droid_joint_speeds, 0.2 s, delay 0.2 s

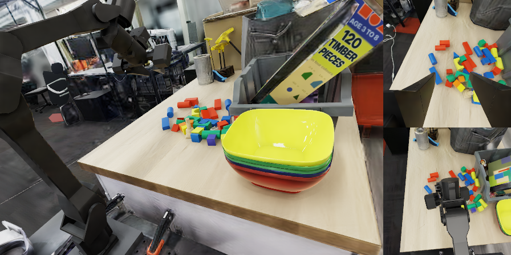R joints 2 84 92 -53 -4 -4, 396 27 231, 70 9 -70, 14 -99 1, 53. Camera -112 -412 353, 73 51 -46, 46 -86 -21

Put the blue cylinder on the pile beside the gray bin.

[0.05, 0.12, -0.03, 0.11, -0.03, -0.06, 0.37]
